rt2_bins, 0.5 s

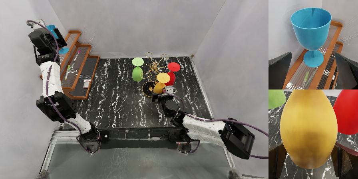R 269 -151 158, 98 16 -7, 16 -99 2, 84. L 492 512 420, 92 39 -6, 39 -92 1, 88. Camera -126 8 851, 51 2 -86, 0 -100 -3

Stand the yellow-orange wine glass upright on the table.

0 117 130 136 129 154 127 76 128 128 129 128 128 128 0
